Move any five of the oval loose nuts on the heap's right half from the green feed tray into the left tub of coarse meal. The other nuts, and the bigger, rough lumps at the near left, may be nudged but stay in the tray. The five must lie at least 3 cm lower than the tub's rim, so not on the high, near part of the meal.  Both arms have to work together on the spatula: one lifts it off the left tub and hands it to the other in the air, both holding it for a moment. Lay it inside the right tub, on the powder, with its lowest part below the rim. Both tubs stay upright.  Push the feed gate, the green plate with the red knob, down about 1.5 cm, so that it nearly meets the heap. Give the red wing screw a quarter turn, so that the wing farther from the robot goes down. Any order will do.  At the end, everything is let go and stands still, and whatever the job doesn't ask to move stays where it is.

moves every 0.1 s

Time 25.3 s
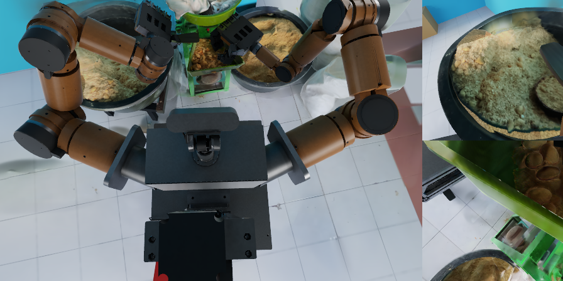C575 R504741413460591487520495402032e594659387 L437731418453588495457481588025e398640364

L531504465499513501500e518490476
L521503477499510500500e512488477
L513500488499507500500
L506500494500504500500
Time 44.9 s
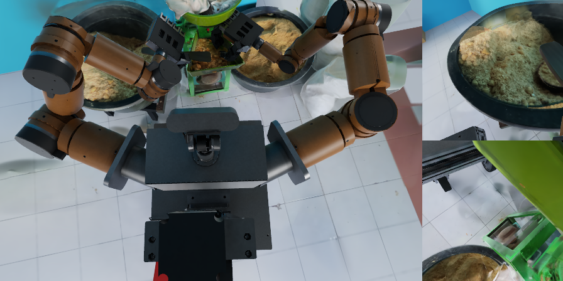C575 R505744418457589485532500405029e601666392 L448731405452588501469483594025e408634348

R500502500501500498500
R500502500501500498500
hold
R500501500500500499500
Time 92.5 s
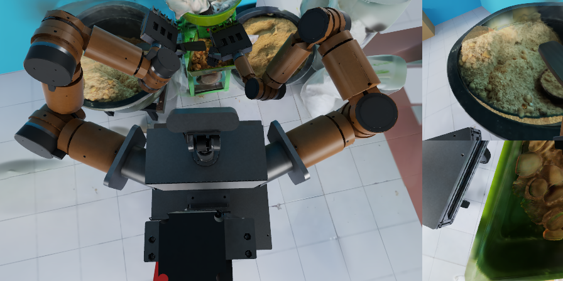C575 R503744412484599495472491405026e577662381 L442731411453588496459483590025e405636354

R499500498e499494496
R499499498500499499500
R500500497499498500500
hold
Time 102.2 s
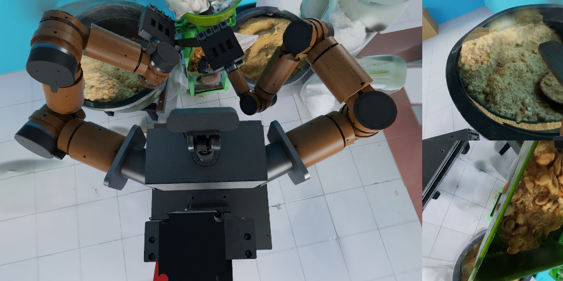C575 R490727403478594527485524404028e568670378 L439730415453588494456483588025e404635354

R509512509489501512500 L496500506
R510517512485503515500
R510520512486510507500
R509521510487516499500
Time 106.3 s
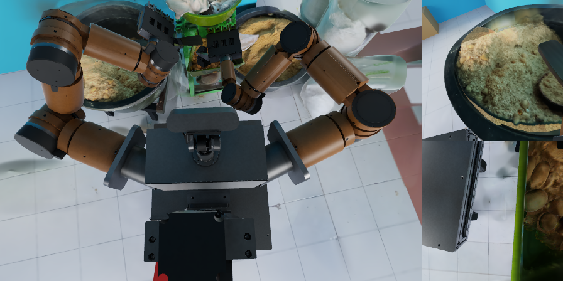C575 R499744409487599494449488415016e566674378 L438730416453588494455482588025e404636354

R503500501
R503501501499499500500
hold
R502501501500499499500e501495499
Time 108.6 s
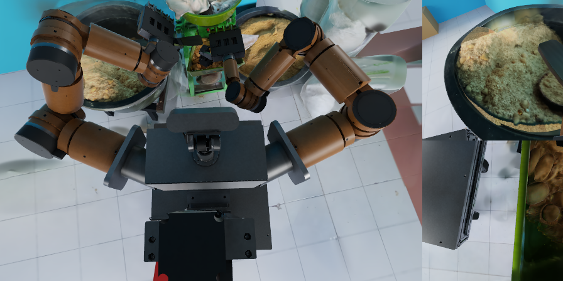C575 R501743408485599492450486414029e568671380 L438730416453588494455482588025e404636354

R499500501501501500500
R499500501
R498500501
R498499502501502500500
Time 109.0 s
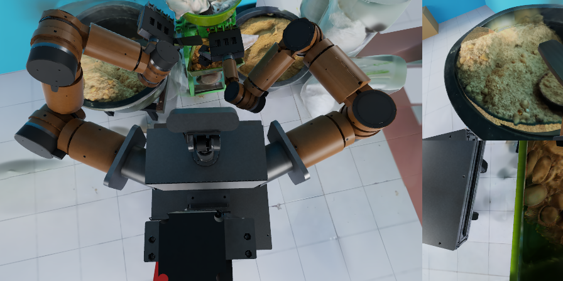C575 R500743409485599493449486415029e567672379 L438730416453588494455482588025e404636354

R498499502
R498500501502501499500
R498500502
R498500501501502500500
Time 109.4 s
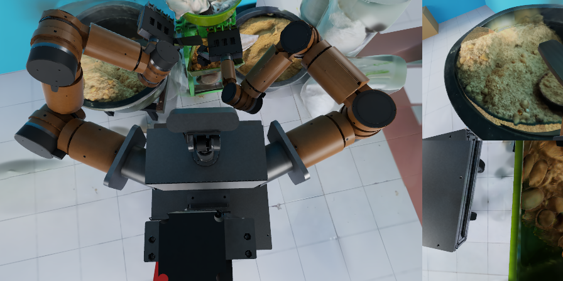C575 R499743409486599495448488415029e566672378 L438730416453588494455482588025e404636354

R499500501
R498500501
R498499502501501500500
R498499502
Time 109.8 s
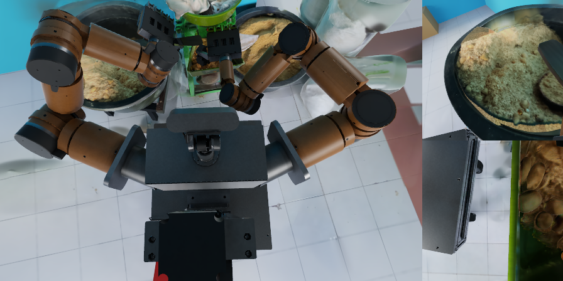C575 R499743410486599496446489416029e564673377 L438730416453588494455482588025e404636354

R498500502502501500500
R499500502
R498500501
R498500501
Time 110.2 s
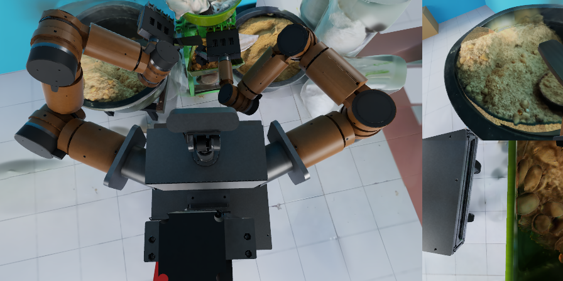C575 R498743410486599498446490416029e563674376 L438730416453588494455482588025e404636354

R498500501
hold
hold
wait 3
R499502500
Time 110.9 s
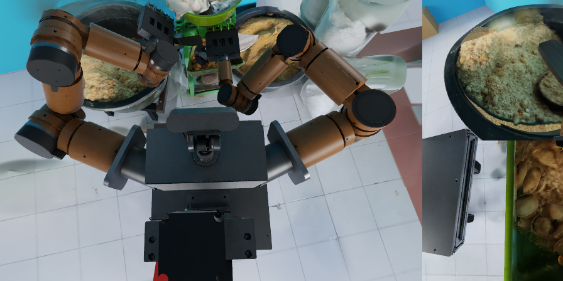C575 R497743411486599498446490417029e563674376 L438730416453588494455482588025e404636354

R499503500500501500481
R500502500500500500481
R500502500
R500502501
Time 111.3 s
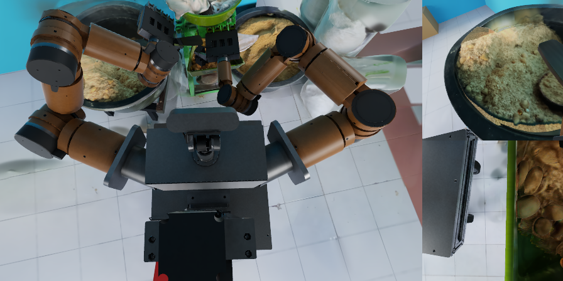C575 R497744410486599498446490417010e563675376 L438730416453588494455482588025e404636354

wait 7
R501500500
R500500500
hold
R501499499
R501499499
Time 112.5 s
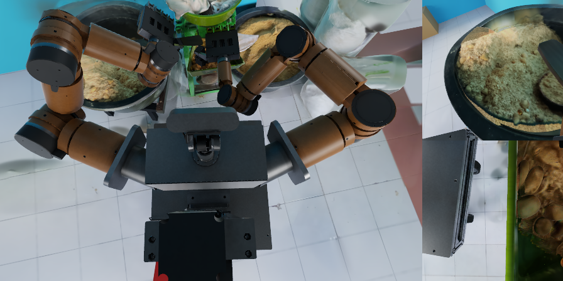C575 R497744410486599498446490416009e563675376 L438730416453588494455482588025e404636354

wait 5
R500499500
R500498500
R500497499501500501500
R500496499502499502500
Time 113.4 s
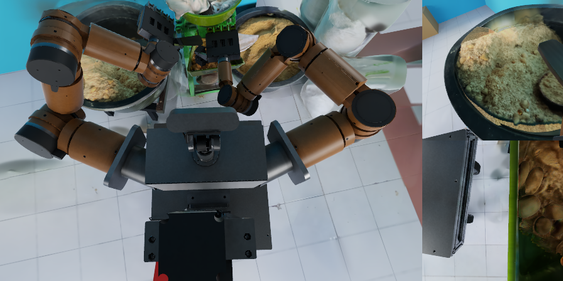C575 R497743410485599498446490417009e563674376 L438730416453588494455482588025e404636354

R500495499503499503500
R500494499503499504500
R500497499
hold
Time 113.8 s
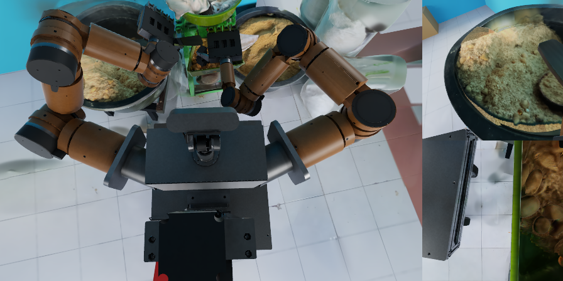C575 R497742410481598501448491415009e563674376 L438730416453588494455482588025e404636354

hold
hold
R499499500502497502500 L499500499
R499497500504493504500 L499500499500499501500
R498492499505489504500
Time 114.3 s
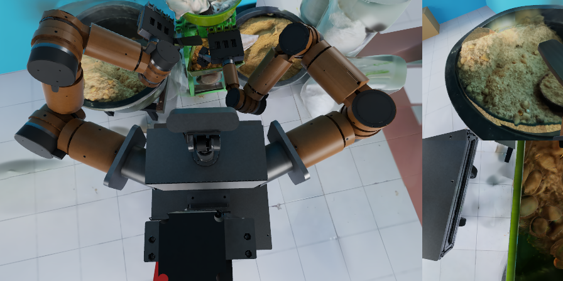C575 R496740409476597503455492411009e566673378 L438730416453588494455482587025e404636354

R496488497506485505500
R495484495510487499500
R495482493514490493500
R490480491514490492500e494491491
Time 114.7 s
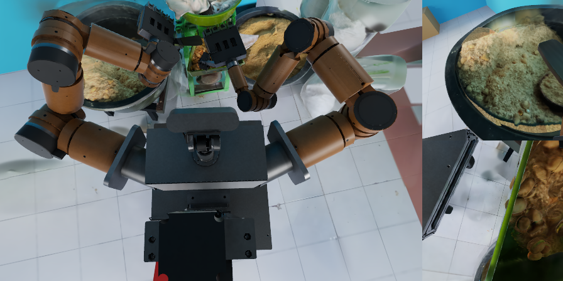C575 R494733407478596515473509404009e568668377 L438730416453588494455482587025e404636354

R489480492514490490500e495491491 Le497502505
R491485494512493494500 L504500496500502500500e499501503
R494488495509495498500 L508501490499503500500
R497495496505497499500 L510500487500504500500
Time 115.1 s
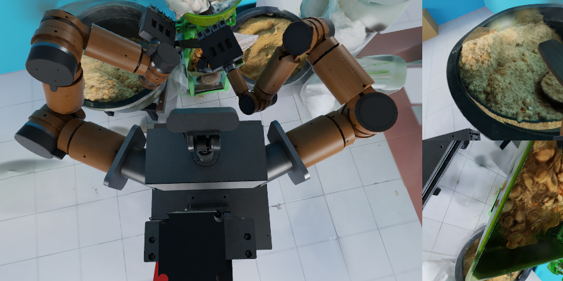C575 R491727404483594528484526405009e566666374 L440731414452588494457483589025e404636354

L513501485500506500500
Re503506506 L513501484500507501500
Re504507507 L513500485500507500500
R500502501 L511500487500506500500
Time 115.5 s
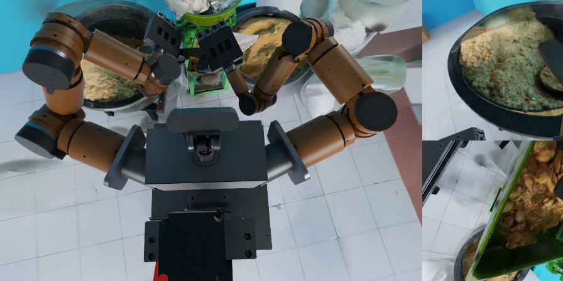C575 R490727404483594530484527405009e566667375 L446731407452588499467483593025e406635351

R500503501 L509500490500505500500
R500502500500500500519 L505500495
R500500499500500500519 Le503497492
R500499499500500500505 Le503497492
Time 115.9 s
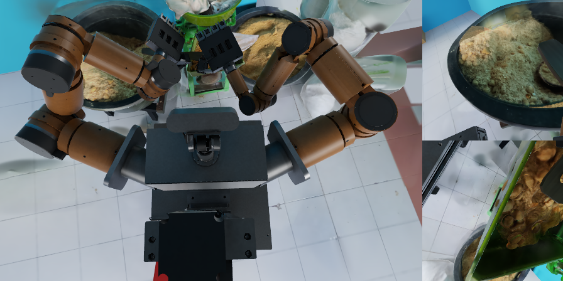C575 R491727404483594530484527405028e566668375 L448732405452588500470483594025e407634349

Re503507506 L500498501
Re503508507
hold
hold
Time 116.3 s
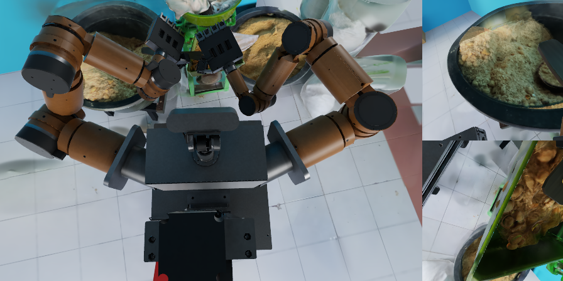C575 R490727403483594530485527405028e566669376 L448731405452588501470483594025e407634349

hold
hold
hold
hold
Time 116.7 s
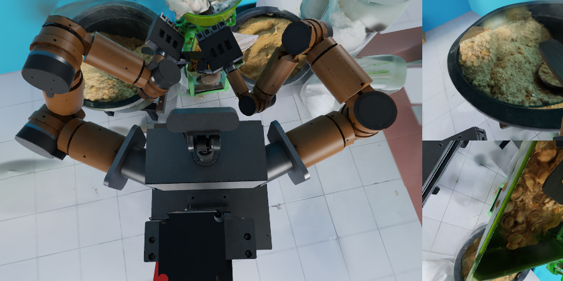C575 R490727404483594530485527405028e567669377 L448731405452588501470483594025e407634349

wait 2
R501498499
R503497498500500501500
R505497499499499503500
R507499499499499504500
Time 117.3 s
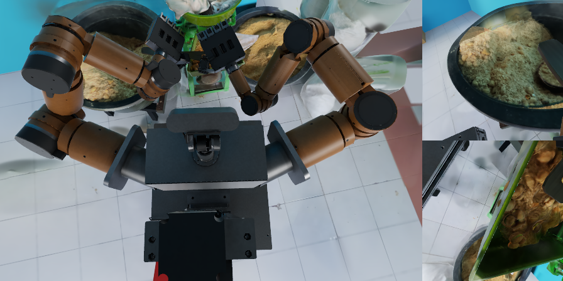C575 R492726403479594529484526405028e568669378 L448731405452588501470483594025e407634349

R505500500 L498500502500499500500
L497500505500498500500
L493499509500496500500
L488499513501494500500
